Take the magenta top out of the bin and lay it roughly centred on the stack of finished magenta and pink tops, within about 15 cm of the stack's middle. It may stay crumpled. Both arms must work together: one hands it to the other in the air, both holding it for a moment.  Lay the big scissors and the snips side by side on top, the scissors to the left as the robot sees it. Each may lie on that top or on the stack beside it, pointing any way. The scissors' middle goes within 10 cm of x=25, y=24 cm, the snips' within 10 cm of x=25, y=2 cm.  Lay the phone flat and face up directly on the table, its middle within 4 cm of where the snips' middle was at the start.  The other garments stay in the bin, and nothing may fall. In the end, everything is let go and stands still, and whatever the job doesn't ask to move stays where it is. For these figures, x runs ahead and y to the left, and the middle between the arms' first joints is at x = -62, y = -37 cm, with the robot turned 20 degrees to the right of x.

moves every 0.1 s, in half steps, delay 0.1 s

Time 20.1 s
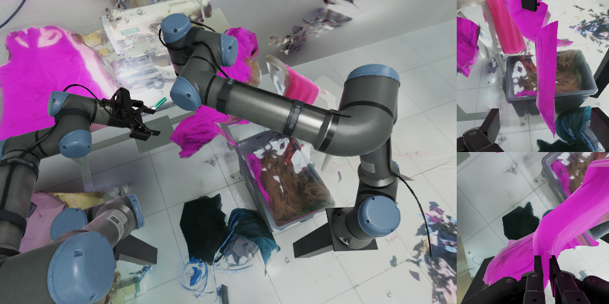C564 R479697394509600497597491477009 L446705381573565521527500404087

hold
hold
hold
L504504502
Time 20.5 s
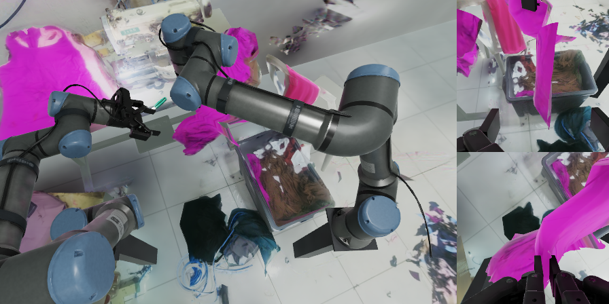C564 R479697394509600497597491477009 L446706381573565521527500404087

L510514506
L523526514
L535538519
L546544519
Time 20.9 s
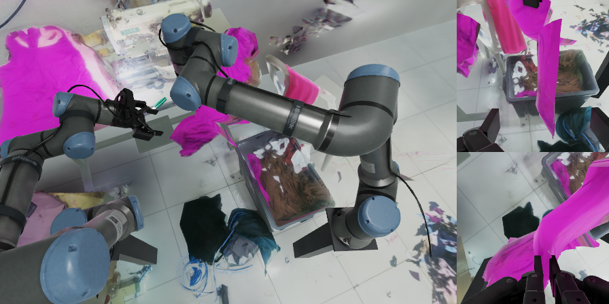C564 R479697394509600497597491477009 L449709383573565521528500404087

L552546515
L553544509
L551540502
L544532499
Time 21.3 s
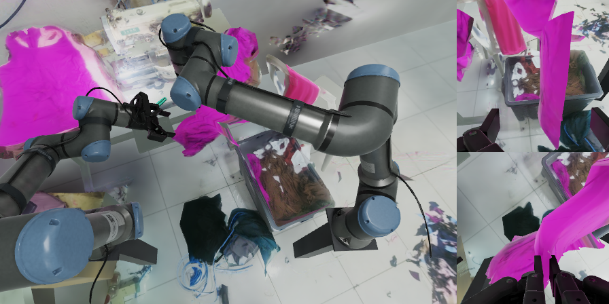C564 R479697394509600497597491477009 L458717385574564521527500404087

L529520497
L512508498
hold
hold
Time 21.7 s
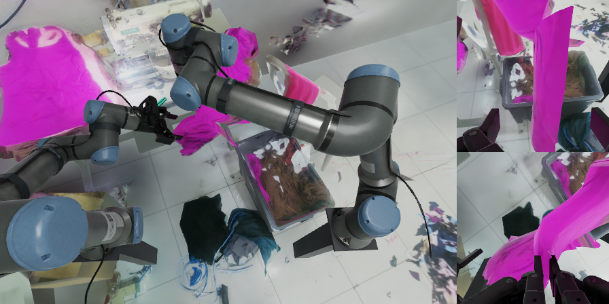C564 R479697394509600497597491477009 L463720385574564521527500404087

hold
hold
hold
hold
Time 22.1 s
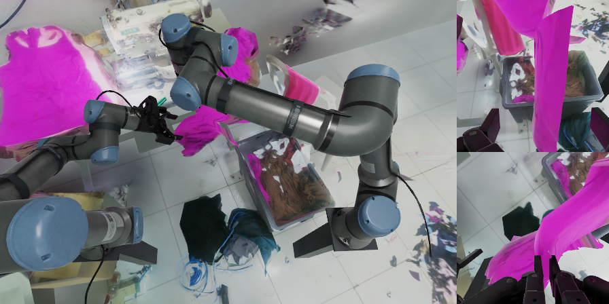C564 R479697394509600497597491477009 L463720385573565521527500404087

hold
hold
hold
hold
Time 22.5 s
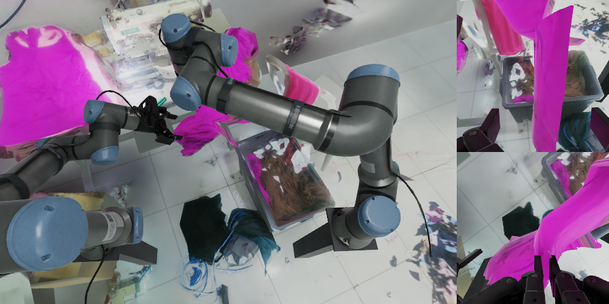C564 R479697394509600497597491477009 L463720385573565521527500404087

hold
hold
hold
hold
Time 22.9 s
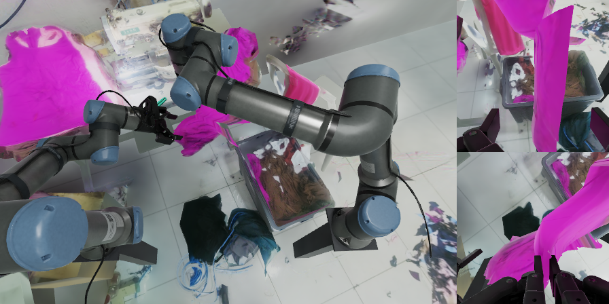C564 R479697394509600497597491477009 L463720385573565521527500404087

hold
hold
L500500500500500500460
L500500500500500500460
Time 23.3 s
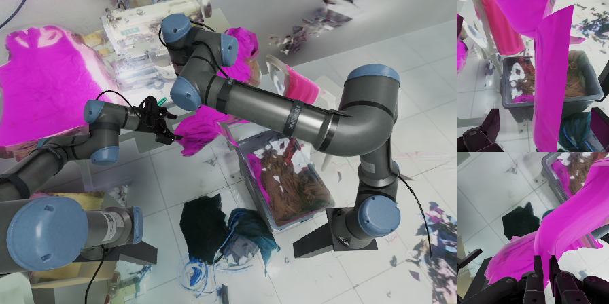C564 R479697394509600497597491477009 L463720385573565521527500404086

L500500500500500500460
L500500500500500500460
L500500500500500500460
L500500500500500500460
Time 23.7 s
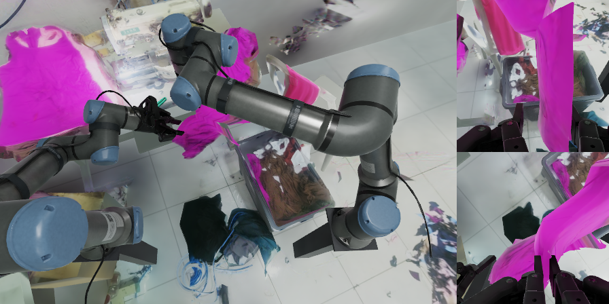C564 R479697394509600497597491477009 L463720385573565521527500404035

L500500500500500500473
L500500500500500500480
L500500500500500500480
L500500500500500500480
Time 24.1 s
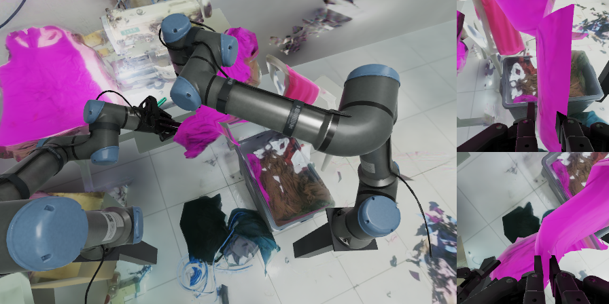C564 R479697394509600497597491477009 L463720385573565521527500404020

hold
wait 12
R500500500500500500527
R500500500500500500527
R500500500500500500527
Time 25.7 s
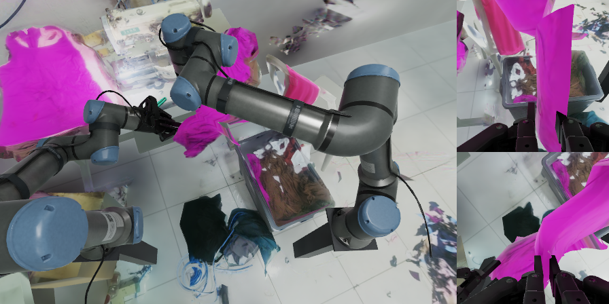C564 R479697394509600497597491477014 L463720385573565521527500404020

R500500500500500500515
hold
hold
hold
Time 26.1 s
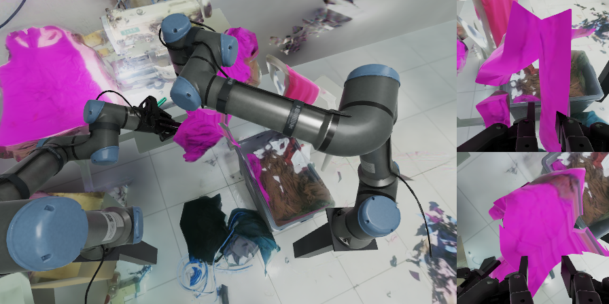C564 R479697394509600497597491477035 L463720385573565521527500404020

hold
hold
hold
hold
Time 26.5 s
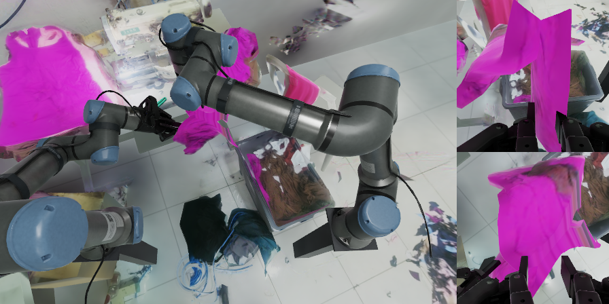C564 R479697394509600497597491477035 L463720385573565521527500404020

hold
R526484500
R589446500
R670410496
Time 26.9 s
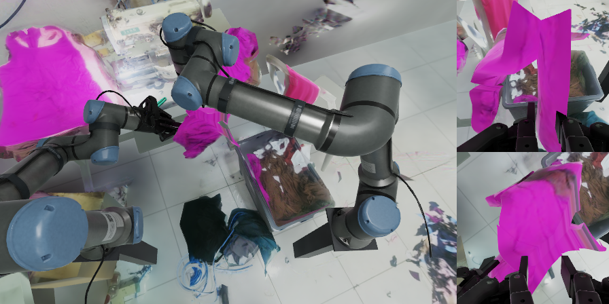C564 R482695394509600497597491477035 L463720385573565521527500404020

R720396486
R716414478
R655446479
R574478489
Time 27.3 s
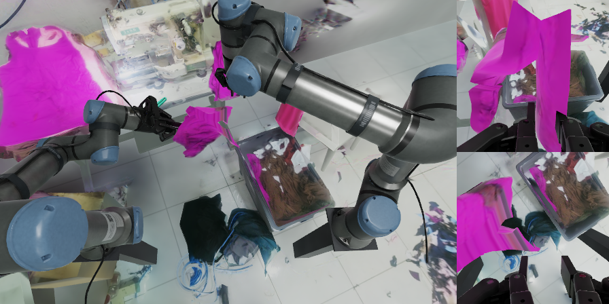C564 R518679391508600497597491477035 L463720385573565521527500404020

R519496497
hold
hold
hold
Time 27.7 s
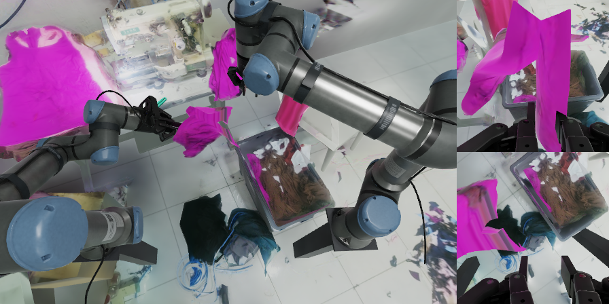C564 R524677391508600498597491477035 L463720385573565521527500404020

hold
hold
hold
hold
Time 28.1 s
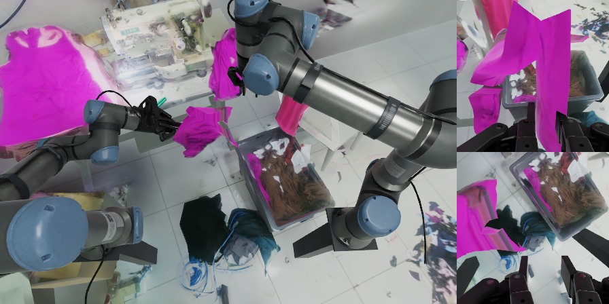C564 R524677391508600498597491477035 L463720385573565521527500404020

hold
hold
hold
hold
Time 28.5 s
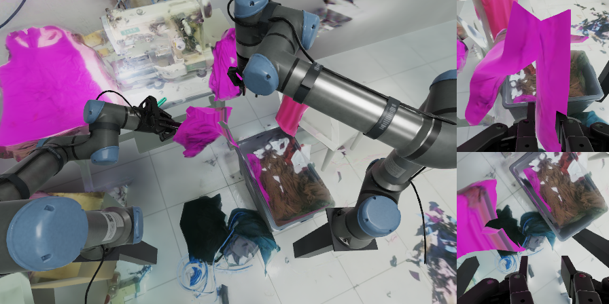C564 R524677391508600497597491477035 L463720385573565521527500404020

hold
hold
hold
hold
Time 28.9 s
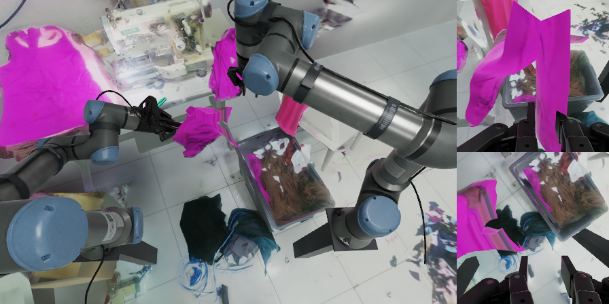C564 R524677391508600497597491477035 L463720385573565521527500404020

L497500503
L485498511494494498490
L467494523488488497490
L446488536483478495490
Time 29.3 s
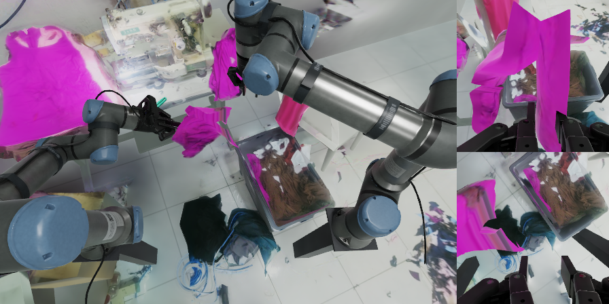C564 R524677391508600497597491477035 L461720386573565521529498404020

L428482544478474495490
L411478548473466493490
L399472547469462492490
L385468544466458488490
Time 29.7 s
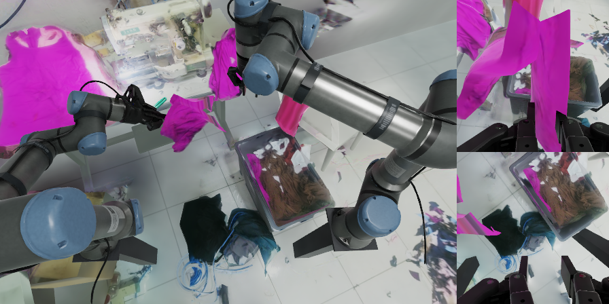C564 R524677391508600497597491477035 L448717394572565524546483413020

L374462539463454485490
L368454532461452480490
L366448521462448478490
L364440509462448476490
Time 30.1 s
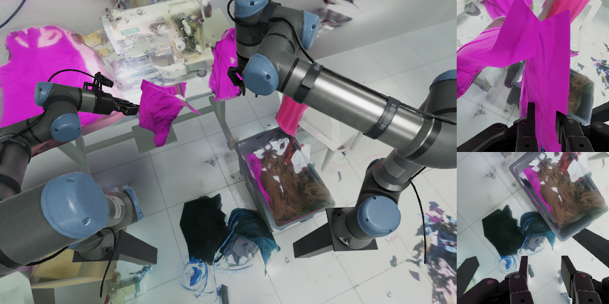C564 R524677391508600497597491477035 L425710400570564530565458436020

L366436499461446473490
L373432489462446471490
L380428481465446470490
L390426472467448469490
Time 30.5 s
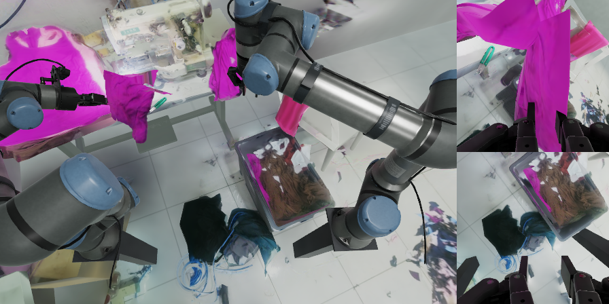C564 R524677391508600497597491477035 L400698400569561539571435474020

L401424468471450466490
L413426464475452466490
L426428465479456468490
L438432468480460470490
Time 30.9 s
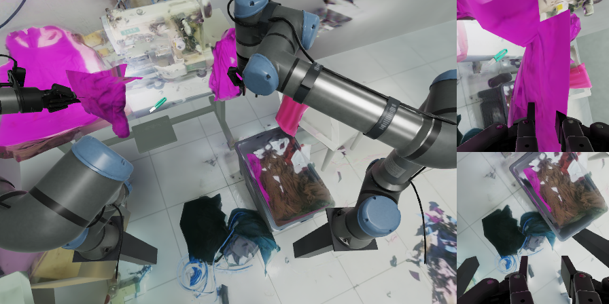C564 R524677391508600497597491477035 L383684394567554550559419508020

L449438471483464473490
L459446473486470477490
L468456478491476481490
L478466485493482484490
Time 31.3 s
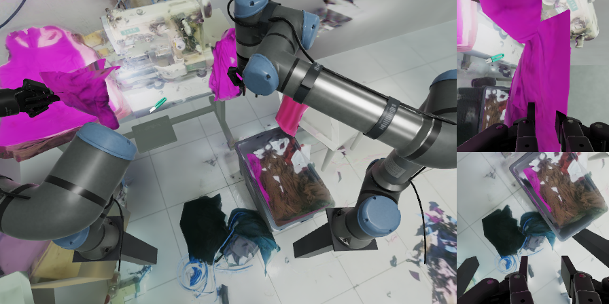C564 R524677391508600497597491477035 L373673389564549559540413528020

L489480491496488490490
L495490496498494495490
hold
hold
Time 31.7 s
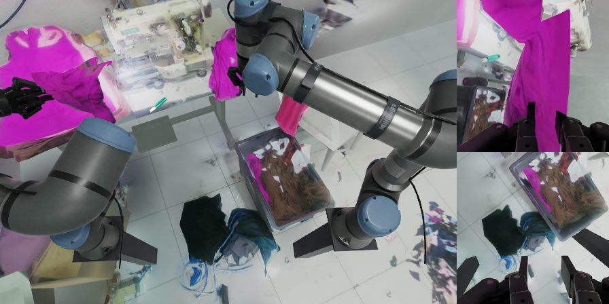C564 R524677391508600497597491477035 L371670387563547562533412533020

hold
hold
hold
hold
hold
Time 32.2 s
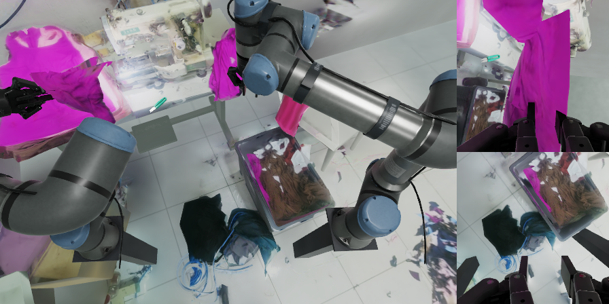C564 R524677391508600497597491477035 L371670387563547562533412533020

hold
hold
L491498505
L468490519
L437480543
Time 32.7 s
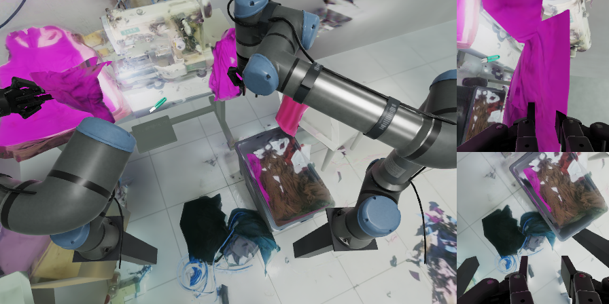C564 R524677391508600497597491477035 L370669387563547563533412533020

L404474571499498502490
L377474599
L360480624502498501490
L352490649503498497490
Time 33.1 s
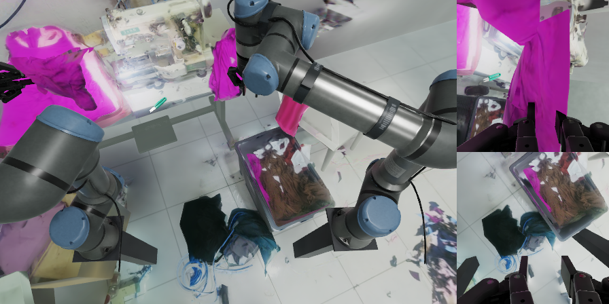C564 R524677391508600497597491477035 L352665401561547563533412534020

L355508670
L362526688504500495490
L380544697504502495490
L403560696507502494490
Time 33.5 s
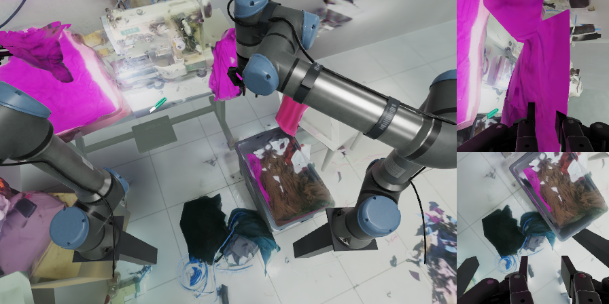C564 R524677391508600497597491477035 L325666433562545565531410532020

L428570687505502493490
L451576666506502492490
L469570639505502493490
L483560605504502495490
